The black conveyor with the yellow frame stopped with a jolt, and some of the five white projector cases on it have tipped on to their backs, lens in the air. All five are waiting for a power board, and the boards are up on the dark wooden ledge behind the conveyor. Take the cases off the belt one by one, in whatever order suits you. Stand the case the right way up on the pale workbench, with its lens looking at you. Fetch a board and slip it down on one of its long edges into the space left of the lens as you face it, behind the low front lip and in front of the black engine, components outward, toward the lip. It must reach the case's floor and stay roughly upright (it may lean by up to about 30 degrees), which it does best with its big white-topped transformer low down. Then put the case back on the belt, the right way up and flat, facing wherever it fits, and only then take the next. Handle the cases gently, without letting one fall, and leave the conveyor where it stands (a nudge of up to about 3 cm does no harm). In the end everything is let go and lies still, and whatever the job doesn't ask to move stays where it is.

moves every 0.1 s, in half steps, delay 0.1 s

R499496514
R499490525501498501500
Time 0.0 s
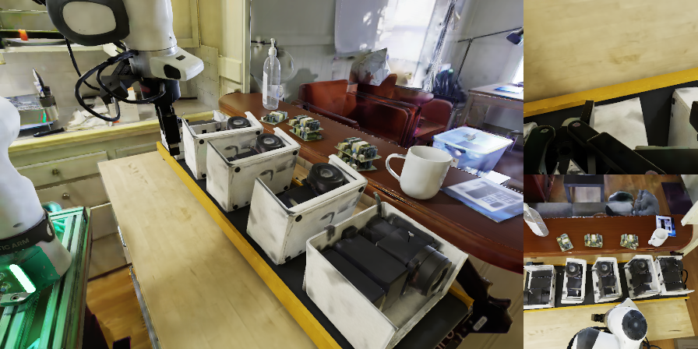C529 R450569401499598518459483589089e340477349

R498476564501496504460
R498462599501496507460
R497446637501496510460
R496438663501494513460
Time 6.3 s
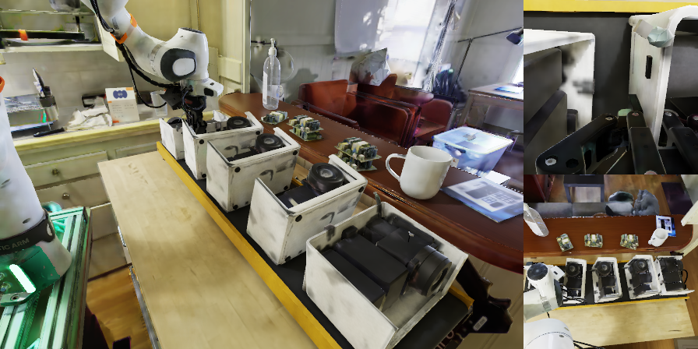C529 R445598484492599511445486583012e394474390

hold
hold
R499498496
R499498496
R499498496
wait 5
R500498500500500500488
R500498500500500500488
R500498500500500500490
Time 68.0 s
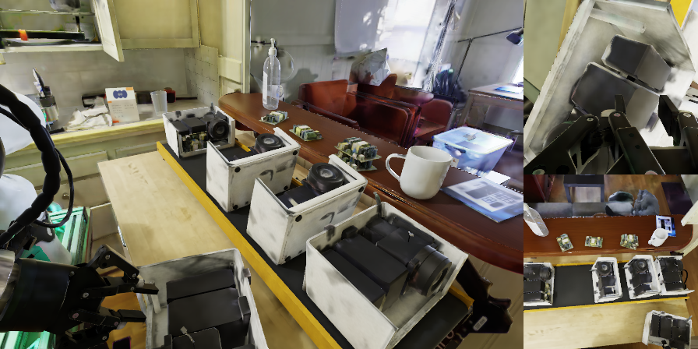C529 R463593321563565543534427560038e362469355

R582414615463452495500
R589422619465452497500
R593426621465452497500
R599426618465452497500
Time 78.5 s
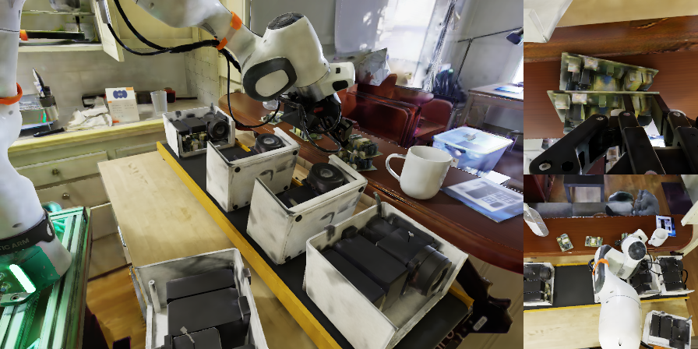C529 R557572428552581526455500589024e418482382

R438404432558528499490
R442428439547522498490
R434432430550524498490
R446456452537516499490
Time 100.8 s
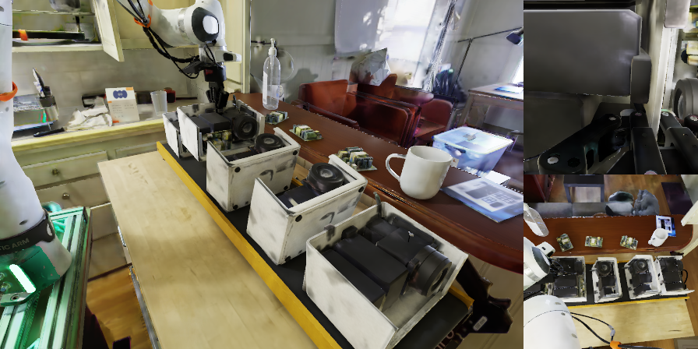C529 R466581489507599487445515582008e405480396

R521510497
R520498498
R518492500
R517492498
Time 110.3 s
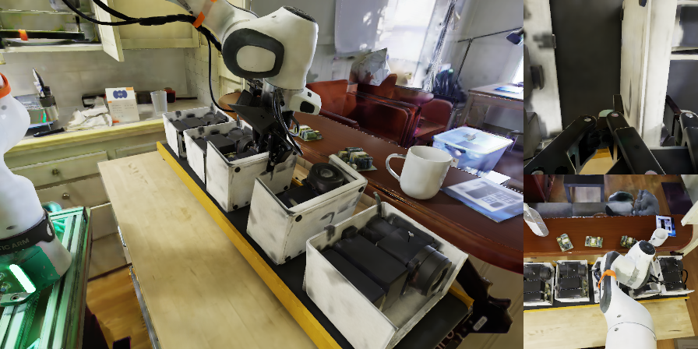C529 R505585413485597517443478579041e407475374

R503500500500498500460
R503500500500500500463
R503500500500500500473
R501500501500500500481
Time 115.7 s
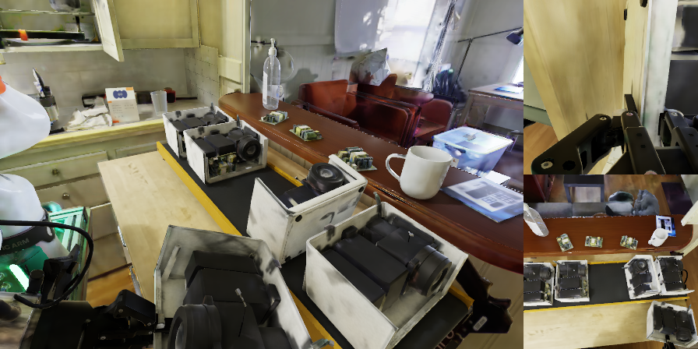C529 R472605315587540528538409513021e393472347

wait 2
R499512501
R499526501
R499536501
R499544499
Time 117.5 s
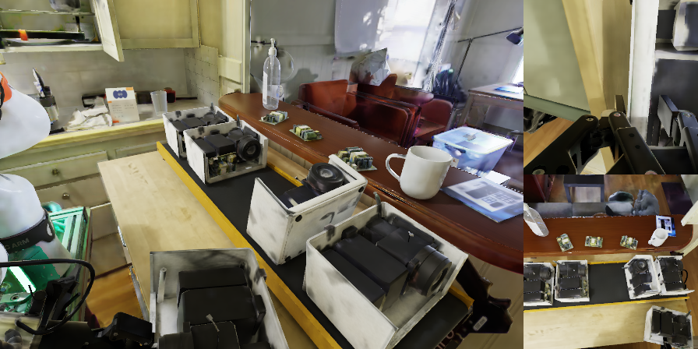C529 R468617313584547526545412513038e404477343

R480554499493496517500
R484546501494496514500
R487538504494496511500
R488534505494496511500
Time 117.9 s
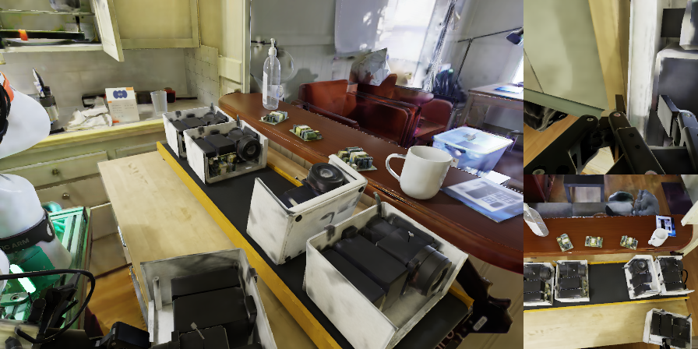C529 R466621312583550526548413514038e407478342

R490530504495496510500
R491528505495496510500
R491526505495496510500
R491524505495496507500
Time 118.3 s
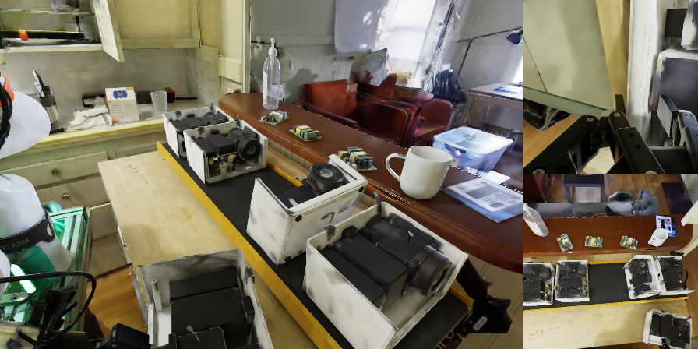C529 R466622312582551526549414515038e407479341

R494516505497498506500
R494512503
R494508500
R497502500
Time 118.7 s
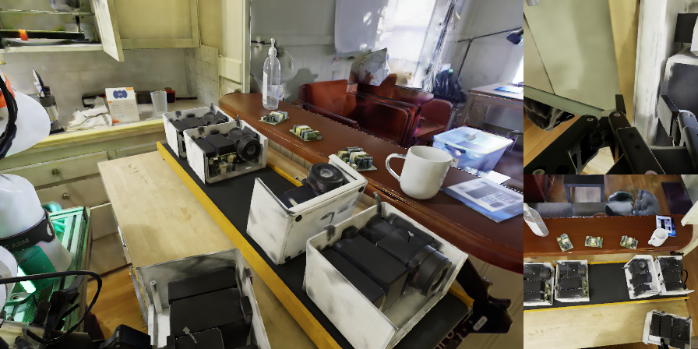C529 R465625312580554526551416517038e408479341

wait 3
R492490497
R482482495
R465460491
R448436490500496500500
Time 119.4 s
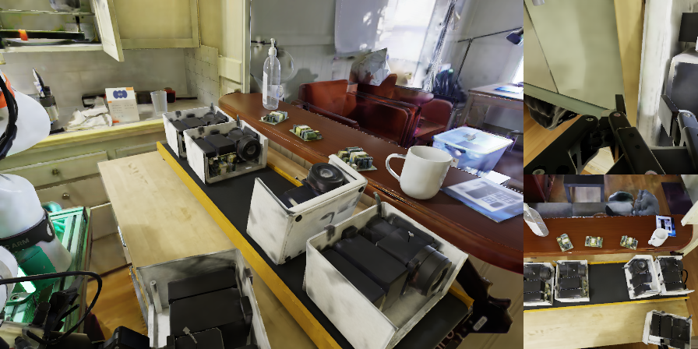C529 R464625312580555526552416517038e407479342

R450402510503486503500
R460372533506480503500
R485342567510468505500
R504324594510458505500
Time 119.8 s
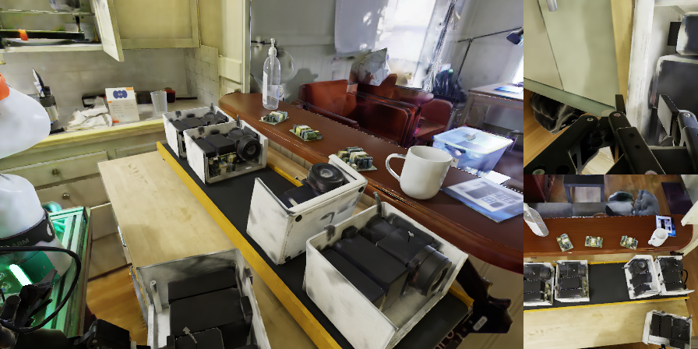C529 R458617312574559533554419522038e395474345

R517322614510454505500
R526328625507452505500
R535350638503456506500
R539368645500456506500
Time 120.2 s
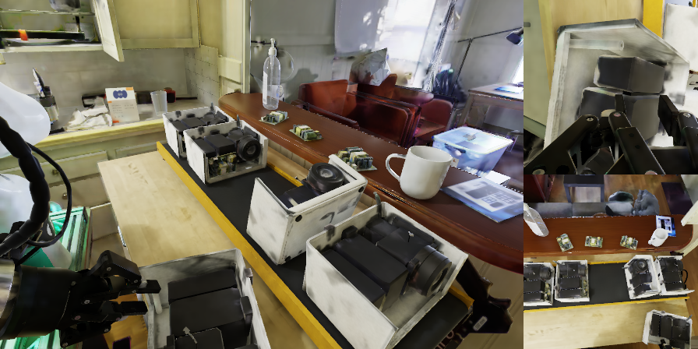C529 R462593324563559551550419532038e370469356

R547390654498460507500
R551406656494462508500
R561424658487466509500
R571436654481470509500
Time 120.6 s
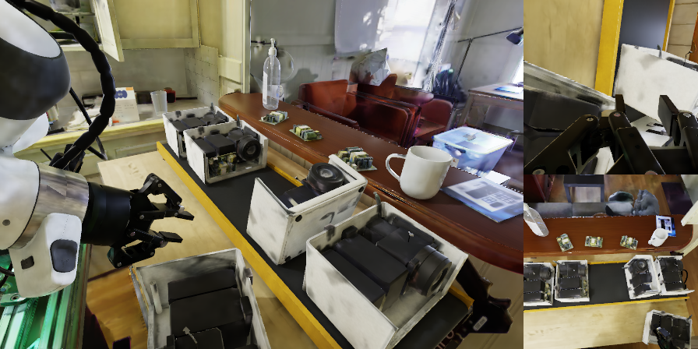C529 R472576345551561560543421544038e358469363

R579444650477472510500
R584448647477474510500
R590454642475474509500
R596460637474474507500
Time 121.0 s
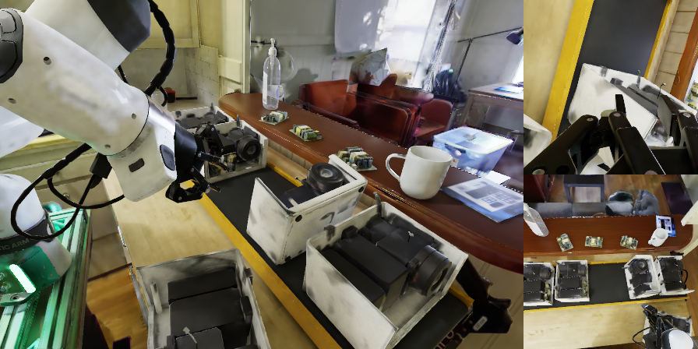C529 R485567368541569559536428559038e357469365

R604476630470474503500
R612488625467472500500
R623502621465472494500
R630512617461472489500
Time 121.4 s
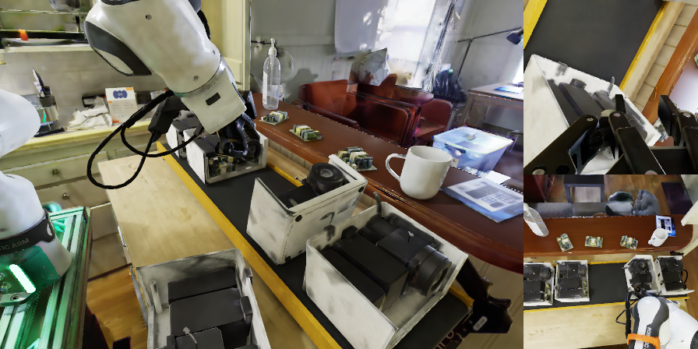C529 R499560389536577553525437574038e366468366

R639524612457472482500
R644532609453472478500
R652542606449472470500
R657550603445472466500
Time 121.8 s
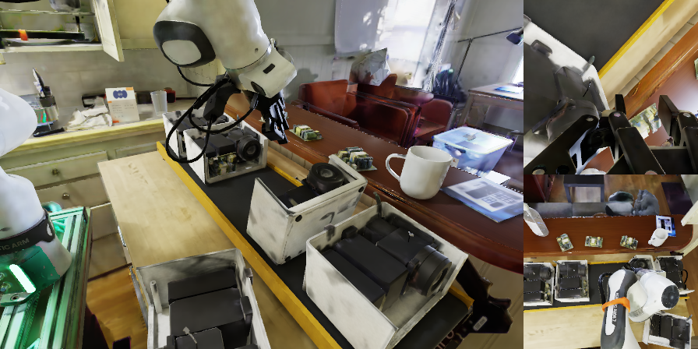C529 R518561407539583540506455589038e383468370

R656554599445472466500
R619546573460480477500
R617544567461482478500
R590532540470488484500
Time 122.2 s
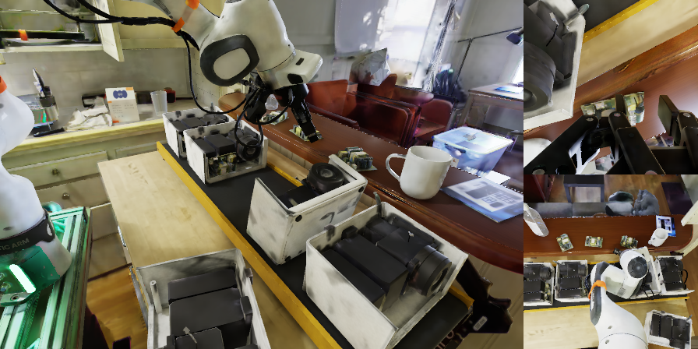C529 R537567421549584524487480597038e402473374

R592540536470490484500
R596552538471490486500
R582556528478494490500
R570558518485498495500
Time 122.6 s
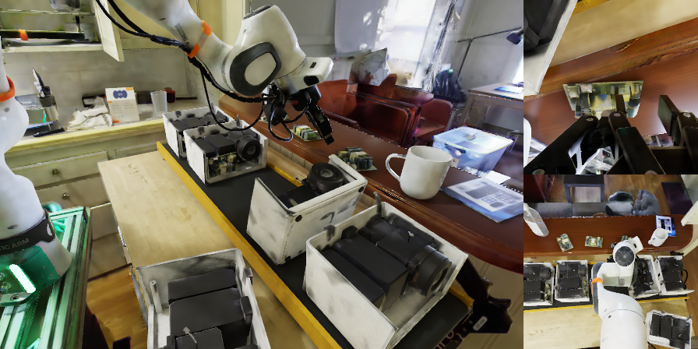C529 R548572428555582516479495598038e413478378

R548542505490500498500
R533524495493502498500
R519508491494502500500
R512502489494502500500
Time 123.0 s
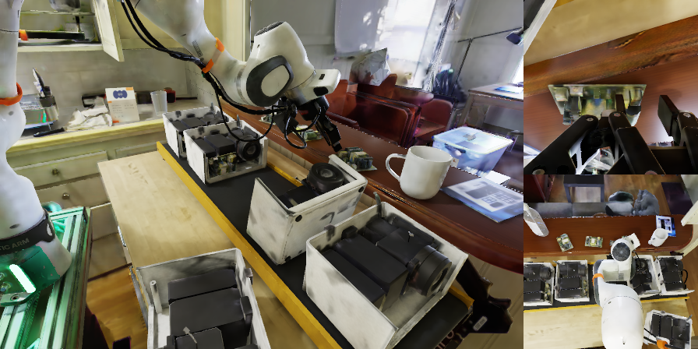C529 R554578431556582515477498597038e420483381

R508502490494502500500
R505506490494502500500
R503508492496502501500
R502508493
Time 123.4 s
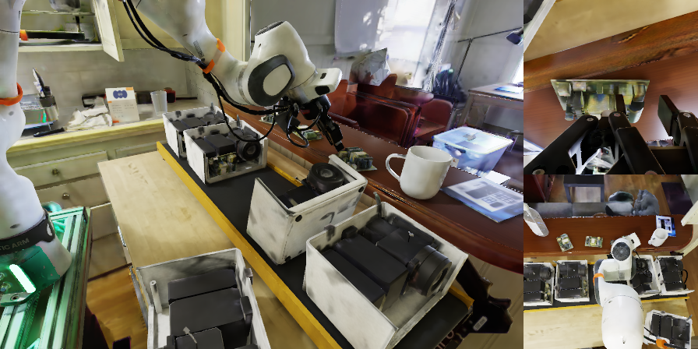C529 R555577430556581514477499597038e420484381

R502506496
hold
hold
hold
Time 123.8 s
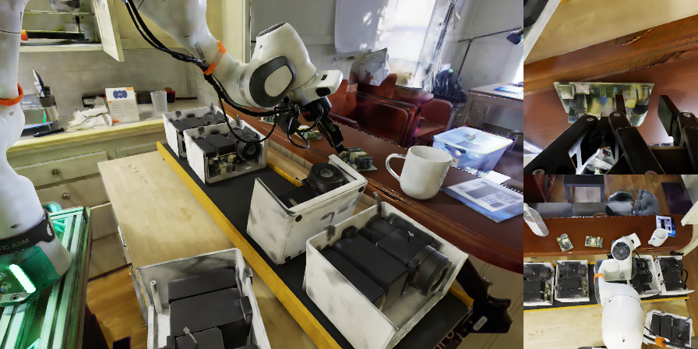C529 R556578429556582513478500598038e421484381

hold
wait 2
R504508502
R511516503500502500500
R515522505
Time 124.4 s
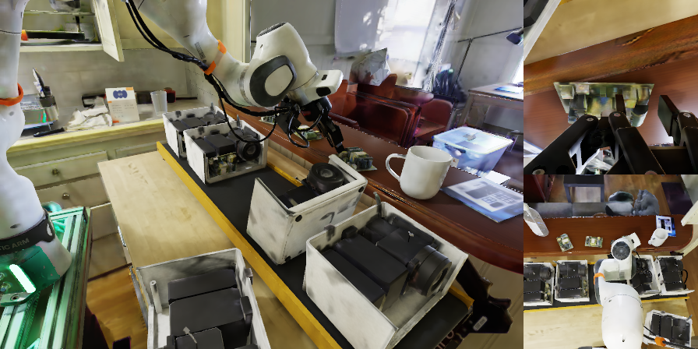C529 R556579429556582513478500598038e421484382

R518526505
R518522505
R517516504
R514508504
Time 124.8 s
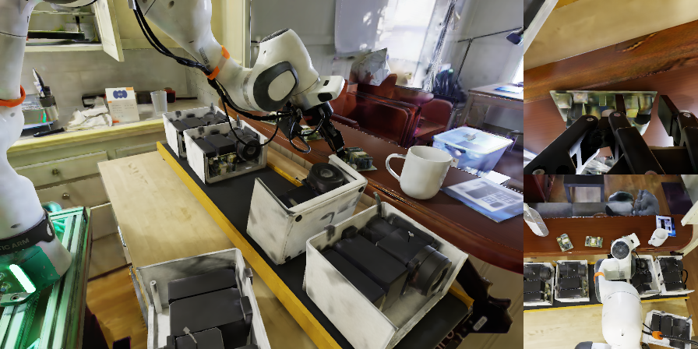C529 R557582430555583512479500598038e423486383

R510502502
R507498502
R504498502
R504498502
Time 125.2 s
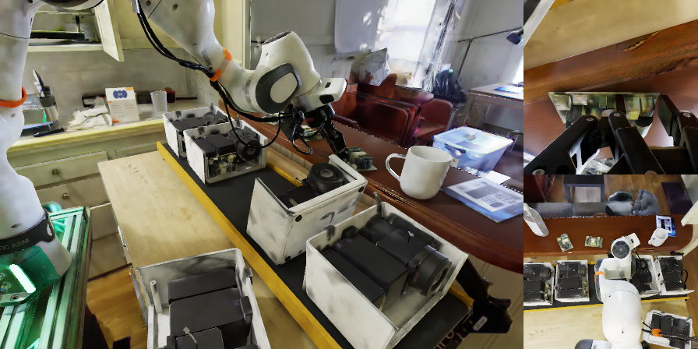C529 R558583430555582512479500598038e424487383

hold
hold
hold
hold
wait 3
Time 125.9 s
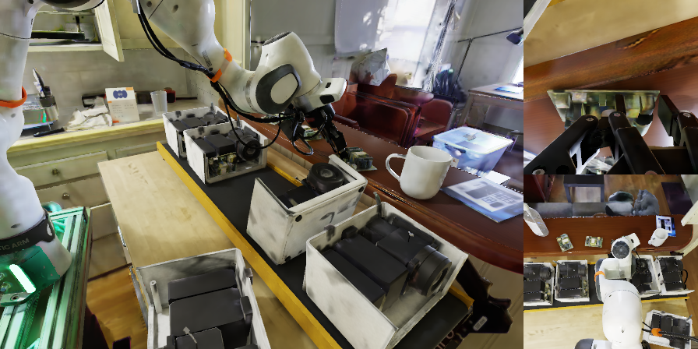C529 R559583430556582512479500598038e424487383

hold
R499500501499500501463
R499500501499500501463
R500500500499500501466
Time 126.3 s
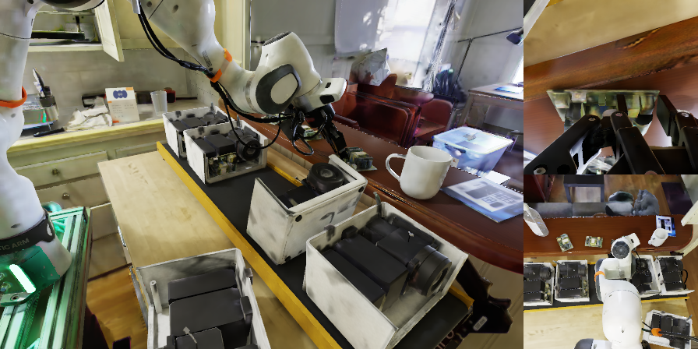C529 R559583430556582512479500598030e424487383

R499500499499500501476
R499500499500500500476
R499500499500500500476
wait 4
R496488498
R492476497
R482444486
R470414476504498499490
R450382445511496498490
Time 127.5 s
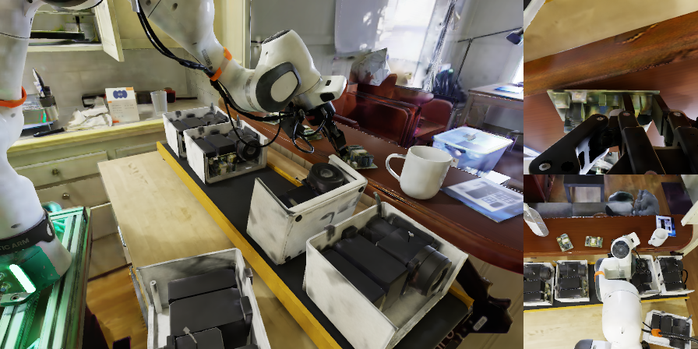C529 R559580430557581512479500598025e423486382

R431364420520494498490
R409370393527498497490
R393382378530504497490
R378412370537518499490
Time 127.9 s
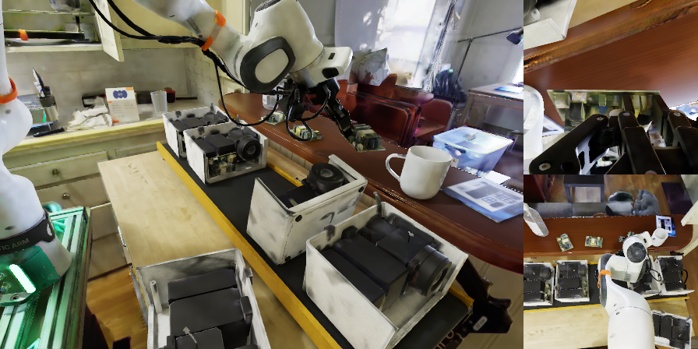C529 R556561420559578522480488597025e413478375

R371436366541530501490
R363464360548542505490
R360480354552552510490
R359490350556556511490
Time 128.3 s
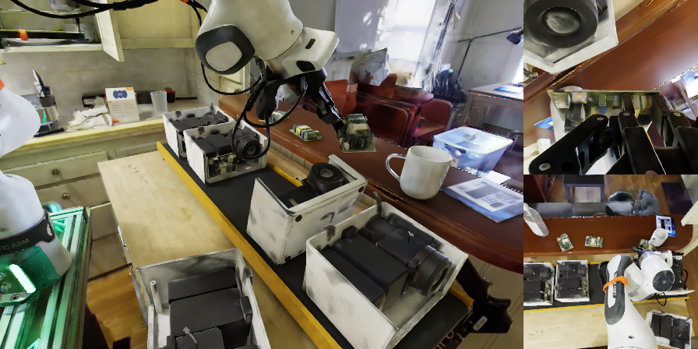C529 R543551400563572529498464593025e394471370

R359490347560558513490
R362488347563558513490
R363486351565556512490
R366484354570556512490
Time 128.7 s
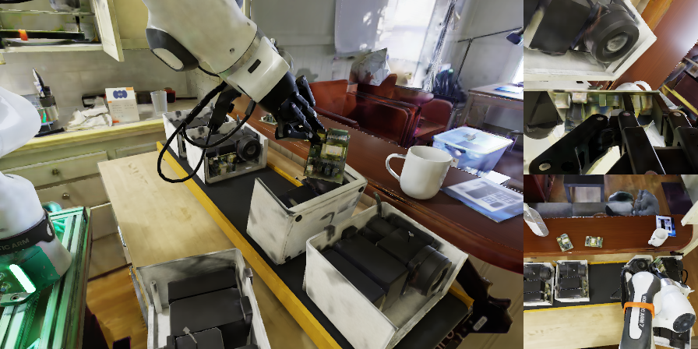C529 R527549376567567531528439574025e377468368

R367486359573558512490
R370488364574556514490
R371490371574556514490
R377496385574556514490
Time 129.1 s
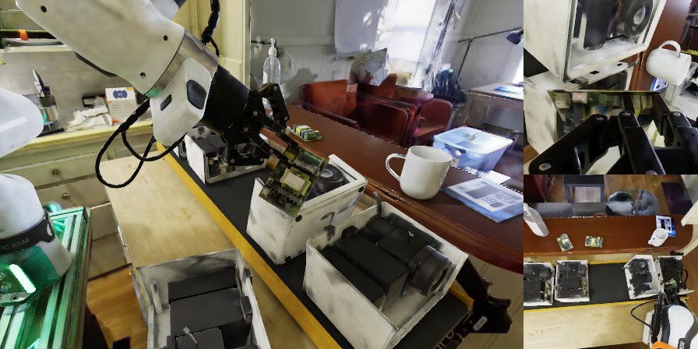C529 R511548352571562533551422537025e362469367

R382500393576556515490
R390510408574554517490
R394518415574552517490
R398528428573552518490
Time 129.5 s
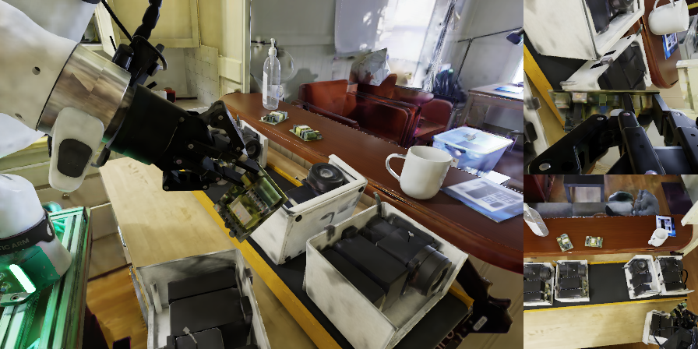C529 R496548333576555533561422490025e352471368

R400536437571552519490
R406544450571552522490
R410548460571550522490
R412554469571550519490
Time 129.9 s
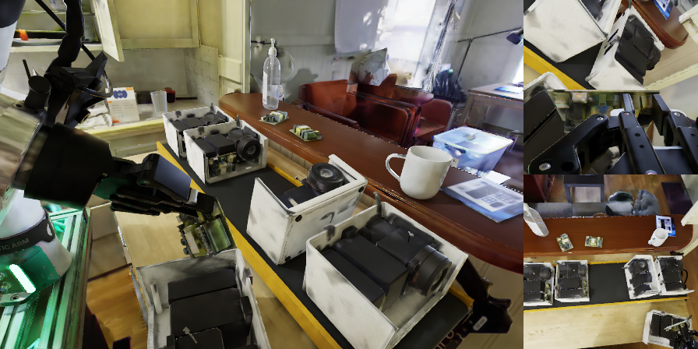C529 R483554321579552532560440448025e348472370

R414558473571552519490
R415560477571552519490
R418558477571552516490
R429562484563546513490
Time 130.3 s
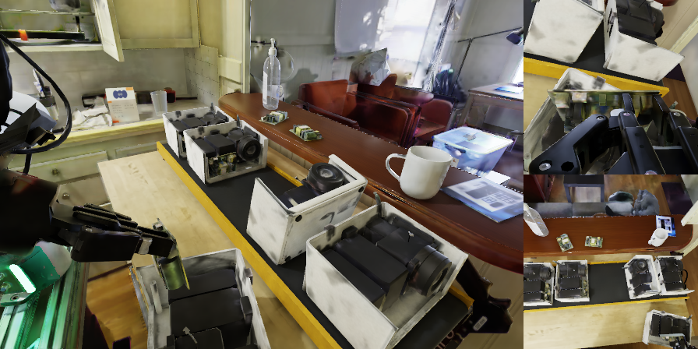C529 R472564315581551529548471417025e347472371

R441566486555538510490
R462562494537526505490
R482558498523516501490
R493540501513510499490
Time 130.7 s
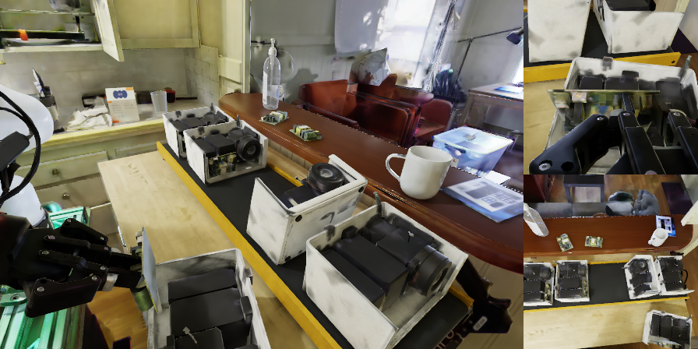C529 R463574313583550527534495406025e348472371

R499522501506506497490
R501510501
hold
R504498502500502494490
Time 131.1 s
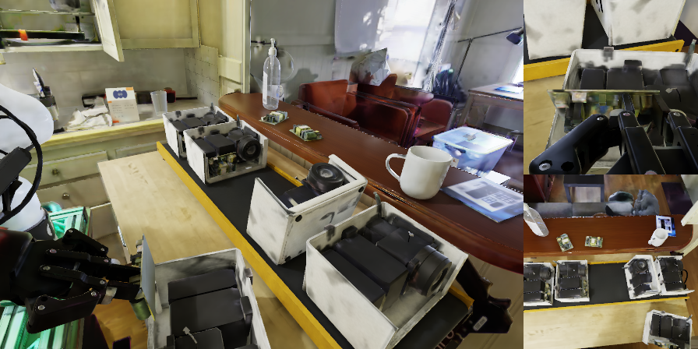C529 R462578313582550527532499405025e351471369

R504498502500502494490
hold
hold
hold
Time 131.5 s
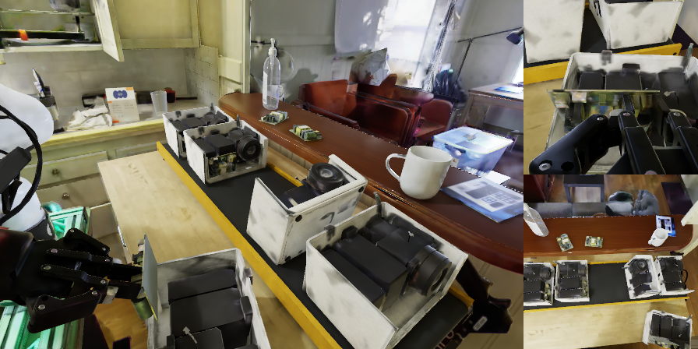C529 R463577313584548526531498405025e351471369

hold
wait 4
R499510499
R500522497500500497490
R500540497
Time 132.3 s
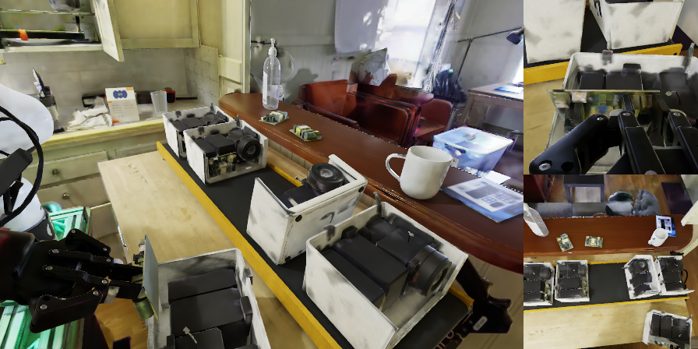C529 R463578313584548526531498405025e352471368

R500554497
R504564499
R508570500
R514572501
